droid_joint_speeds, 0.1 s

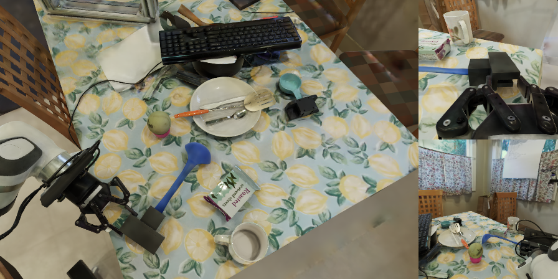R joints -90 -56 129 -130 -16 126 -38, 417 47 46, 12 -92 -37, -99 -10 -6, 45. Camera 462 -176 717, 34 29 -89, 66 -75 0

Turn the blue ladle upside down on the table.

[0.01, 0.01, 0.00, -0.01, -0.01, 0.01, 0.01, 0.94]
